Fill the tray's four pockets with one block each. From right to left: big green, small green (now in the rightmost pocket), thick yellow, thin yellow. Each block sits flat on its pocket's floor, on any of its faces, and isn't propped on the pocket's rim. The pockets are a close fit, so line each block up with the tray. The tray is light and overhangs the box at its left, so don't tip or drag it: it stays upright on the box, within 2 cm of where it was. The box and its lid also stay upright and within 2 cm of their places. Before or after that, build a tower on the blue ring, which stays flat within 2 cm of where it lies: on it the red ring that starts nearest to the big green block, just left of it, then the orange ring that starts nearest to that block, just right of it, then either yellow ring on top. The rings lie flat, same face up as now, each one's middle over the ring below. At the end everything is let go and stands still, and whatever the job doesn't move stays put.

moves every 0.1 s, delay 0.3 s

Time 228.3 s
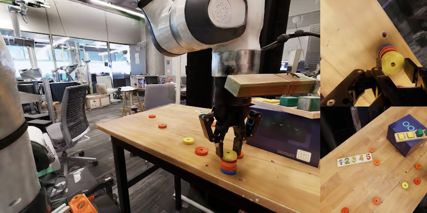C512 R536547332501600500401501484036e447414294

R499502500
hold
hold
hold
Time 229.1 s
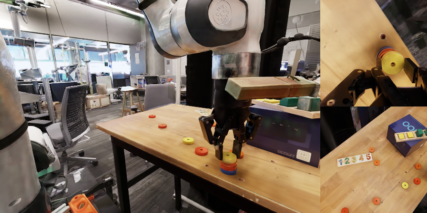C512 R536548331500600500401500483036e447414295

hold
hold
hold
hold
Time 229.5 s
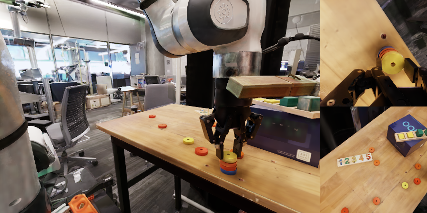C512 R536548332499600499402499483036e448414295

hold
R499499500501500500516
R499498500501500500516
R499498500501500500516
R499498500500500499516
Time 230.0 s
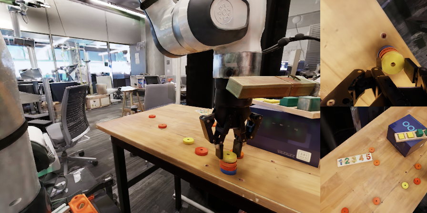C512 R536548332499600499401499483036e448414295

R499487500500500499508
R498476499
R495462496
R491450493
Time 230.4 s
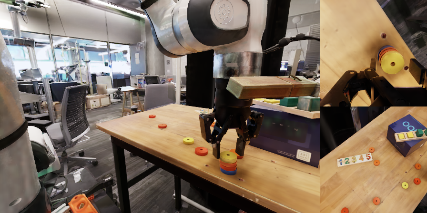C512 R536548332499600500401499483051e447414295

R489450490
R487453488
R489465488499502498514
R491474488498502498514
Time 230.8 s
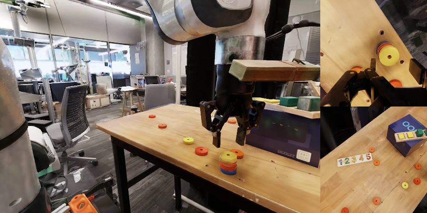C512 R535540332497600500402497482051e443413291

R494485490498502497512
R497492491497502497500
R498496492497502497500
R498498492497502498500
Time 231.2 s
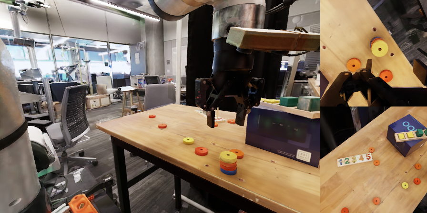C512 R533529331497600502402498482063e436414284

R498498492497502498500
R498498492497502498500
R498498494498501498500
R497499496
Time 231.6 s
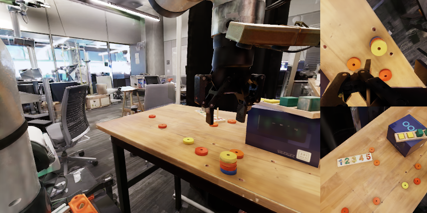C512 R533528330498600502402498482065e434414283

R497500498
hold
hold
hold
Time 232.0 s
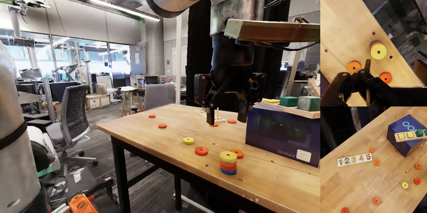C512 R532528329499600500401499483065e433414283

R502501501
R502501501
R502501501
R502501501
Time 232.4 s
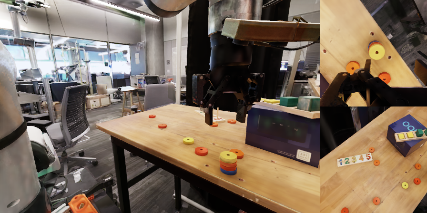C512 R532528328499600500401499483065e432414283

R502501501
R502501501
R502501501
R502501501
R502500501
R502501501
R502501501
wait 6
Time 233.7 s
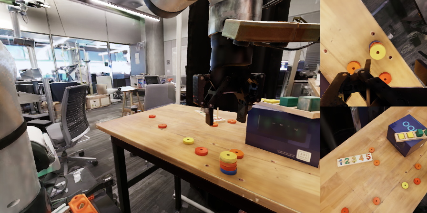C512 R532528328499600500401499483065e432414283

hold
hold
hold
hold
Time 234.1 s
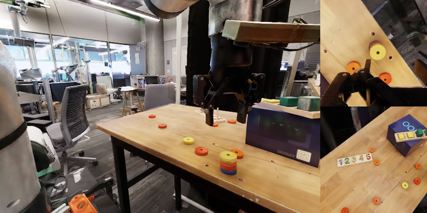C512 R532528328499600500401499483065e433414283

hold
hold
hold
hold
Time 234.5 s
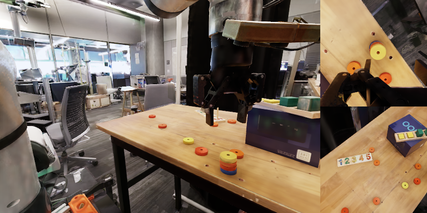C512 R532528328500600500401500483065e433414283

hold
hold
hold
hold
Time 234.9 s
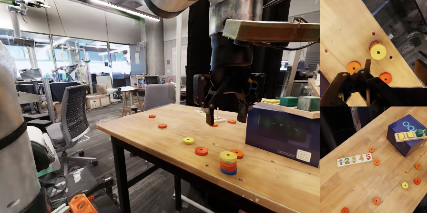C512 R532528328500600500401500483065e433414283

done
